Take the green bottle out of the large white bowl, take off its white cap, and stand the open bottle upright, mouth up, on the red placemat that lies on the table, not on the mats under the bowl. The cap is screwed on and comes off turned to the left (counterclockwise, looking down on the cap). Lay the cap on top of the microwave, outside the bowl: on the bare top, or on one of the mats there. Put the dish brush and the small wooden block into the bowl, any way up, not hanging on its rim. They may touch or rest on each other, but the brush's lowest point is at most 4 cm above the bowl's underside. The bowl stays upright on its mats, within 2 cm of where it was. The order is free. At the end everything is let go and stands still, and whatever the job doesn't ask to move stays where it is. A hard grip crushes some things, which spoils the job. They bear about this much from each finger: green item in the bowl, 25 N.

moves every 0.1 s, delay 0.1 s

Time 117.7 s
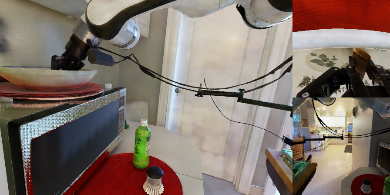C513 R421522385441580509477494403024e572458347

R490504497
R492503498
R495501499
R498499500
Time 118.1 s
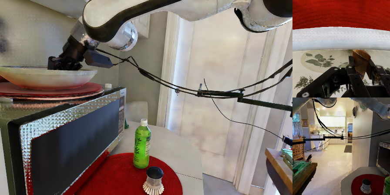C513 R419523384440579509476493403024e571460347

hold
hold
R502499500
hold
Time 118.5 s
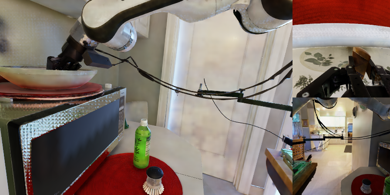C513 R418523384439579509477493403024e571461346

hold
hold
hold
hold
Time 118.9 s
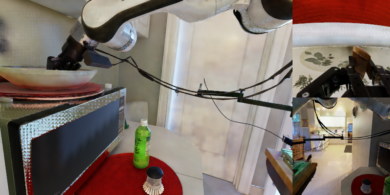C513 R418523384439579509477493403024e571461346

hold
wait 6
R502499500500500500525
R501499500500500500525
R501499500500500500525
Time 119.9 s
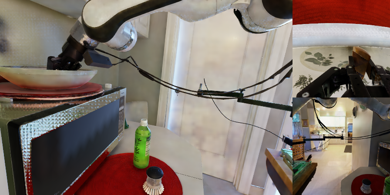C513 R418523384439579509477493403032e571461346

R500499500500500500517
R505476500500500500508
R511452499
R527439495500500497500
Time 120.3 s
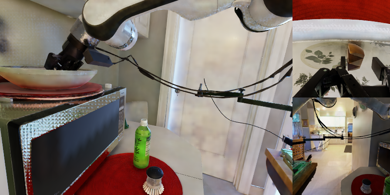C513 R418518384438578509477493403049e573457346

R544436492500500494500
R555456488499500492500
R561477487499501491500
R563495486500501490500
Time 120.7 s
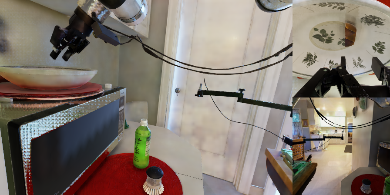C513 R426501382439579509477493403049e579445344

R552504488500501492500
R550507488500501493500
R550507489501501494500
R551506489501501494500
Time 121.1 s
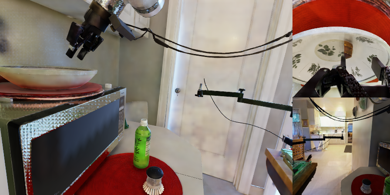C513 R442502378446584507477493403049e591432341

R542504491501501496500
R542504491502501496500
R543507491502501496500
R546510490502501495500
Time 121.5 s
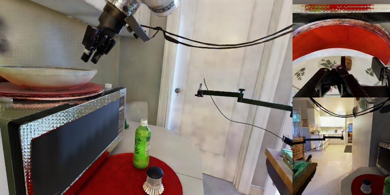C513 R455504376450586507476494403049e599425339

R537507492502500496500
R536509493503501497500
R536512493503501497500
R538517493503501496500
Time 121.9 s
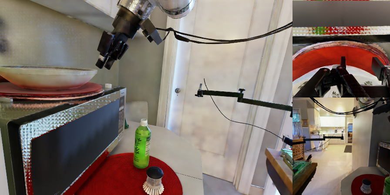C513 R466508373453588506476494403049e606421337

R530514494503501497500
R528517495502501497500
R526520495502501497500
R528525495502502497500
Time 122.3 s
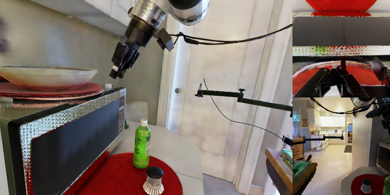C513 R478516370458590506476495403049e611418336

R520519496503501498500
R519522497503501497500
R518524496502502497500
R518529496502502497500
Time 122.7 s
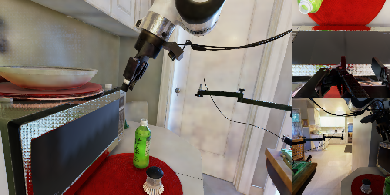C513 R487525368462592507476497403049e614417335

R513523498502502498500
R511525498502502498500
R510527498502502498500
R511532498502502497500
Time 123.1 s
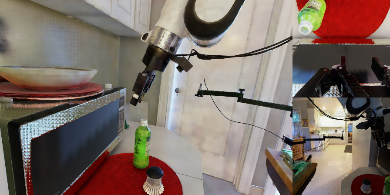C513 R494535367465593507476498403049e613417335

R506527499502502498500
R504530499
R503533499
R505538499
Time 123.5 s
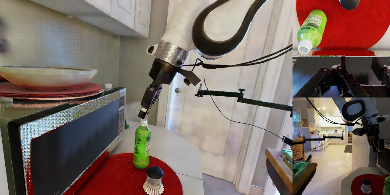C513 R500543366468594507475499403049e612417335

R501532499
R500534499
R499535498
R500539497
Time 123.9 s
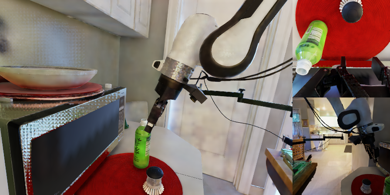C513 R506554365468594508475500403049e608419336

R497534497
R495531497
R493527499
R492523500
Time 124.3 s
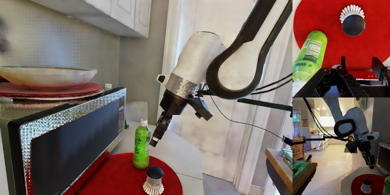C513 R510565364468594509475501403049e603422337

R491520500
R489517500
R488514500
R487512500
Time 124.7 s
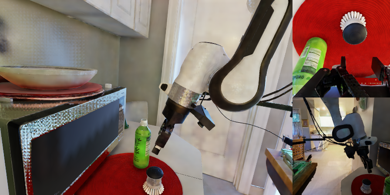C513 R512570364468594509475501403049e600424338

R487511500
R487511500
R487511500
R486510500
